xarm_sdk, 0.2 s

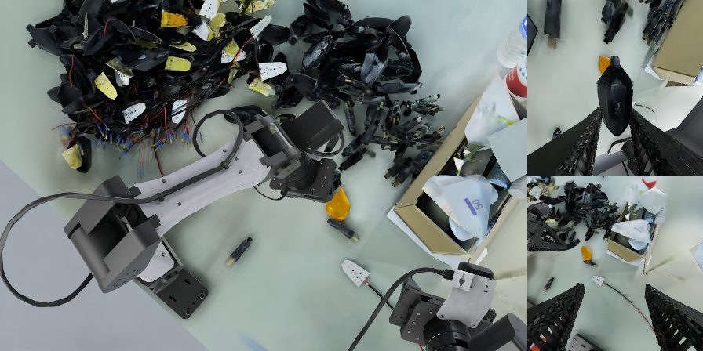R 259 -169 232, 55 31 -77, 41 -91 -8, 82. L 291 60 109, 15 -44 -89, 37 -81 46, 37. Camera 77 6 1052, 18 15 -97, 65 -76 0
right.set_servo_cartesian([259.1, -169.0, 232.2, -174.3, -39.0, 20.7])
right.set_gripper_position(745)
left.set_servo_cartesian([291.1, 59.7, 109.2, 152.8, 2.4, 23.2])
left.set_gripper_position(337)

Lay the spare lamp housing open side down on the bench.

right.set_servo_cartesian([265.6, -130.0, 224.2, -178.0, -50.6, 37.4])
right.set_gripper_position(738)
left.set_servo_cartesian([275.3, 48.8, 125.9, 151.9, 18.2, 30.0])
left.set_gripper_position(236)
